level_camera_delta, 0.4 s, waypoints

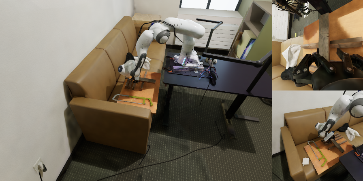R 41 1054 1326, 56 70 44, -18 62 -77, 64. Camera 1197, 0 68 73, 100 0 0

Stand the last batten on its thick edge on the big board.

R492511502537479512494
